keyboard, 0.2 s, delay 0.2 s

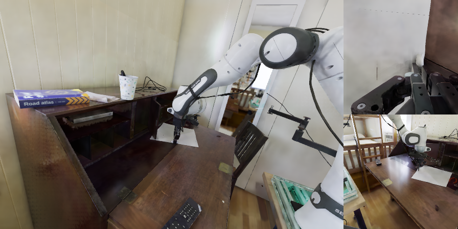R 93 434 765, -1 100 1, 2 1 -100, 9. Camera 447, 5 33 94, 99 -17 0

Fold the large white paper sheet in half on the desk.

> d26 r9 s6 x9
